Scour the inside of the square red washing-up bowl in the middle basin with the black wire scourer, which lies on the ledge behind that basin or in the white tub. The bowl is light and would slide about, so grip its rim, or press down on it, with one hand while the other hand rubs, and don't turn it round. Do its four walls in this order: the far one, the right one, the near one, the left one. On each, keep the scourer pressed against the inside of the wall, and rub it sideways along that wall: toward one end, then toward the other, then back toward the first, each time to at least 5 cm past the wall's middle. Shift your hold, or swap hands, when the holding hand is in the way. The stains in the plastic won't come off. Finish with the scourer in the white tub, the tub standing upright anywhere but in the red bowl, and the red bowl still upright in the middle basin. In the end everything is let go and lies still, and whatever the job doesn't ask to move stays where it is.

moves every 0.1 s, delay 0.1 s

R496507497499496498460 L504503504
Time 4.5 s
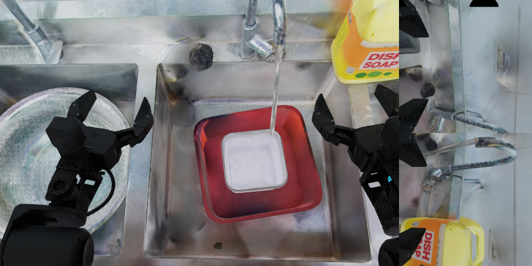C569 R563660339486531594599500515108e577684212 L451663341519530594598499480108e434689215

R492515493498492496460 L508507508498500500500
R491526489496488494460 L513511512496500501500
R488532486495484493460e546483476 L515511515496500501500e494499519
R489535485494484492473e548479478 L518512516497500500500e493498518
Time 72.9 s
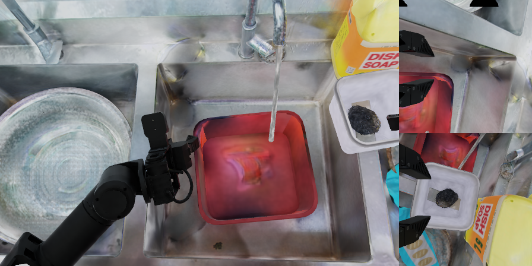C569 R595670325489594533595500531071e634615242 L475722331502585553599490512044e408676239

done
